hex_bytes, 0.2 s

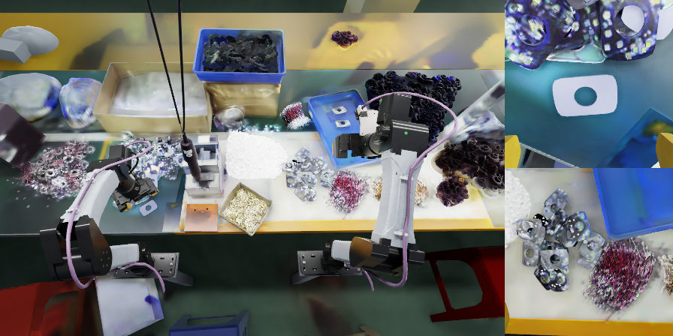R 304 653 402, -3 90 44, 100 2 5, 93. L -380 874 328, -1 100 3, 83 -1 56, 76. Camera 952, 1 89 46, 100 -1 0

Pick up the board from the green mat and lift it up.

8008008008008008000007E27F48A380A7D17BE320
